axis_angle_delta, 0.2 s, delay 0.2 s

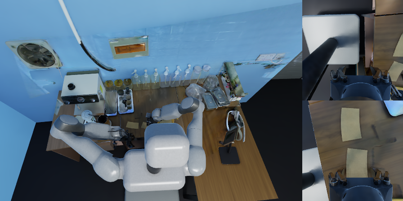R 437 16 10, 5 26 -97, 98 -20 0, 75. L 257 139 119, 0 -34 -94, 100 0 0, 75. Camera -109 28 1485, 49 -3 -87, -4 -100 1

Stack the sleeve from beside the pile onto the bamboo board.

right position: 0.0 0.0 -0.1; rotation: -0.47 -0.88 0.00 0.5; gripper: 5.7
left gripper: 7.6
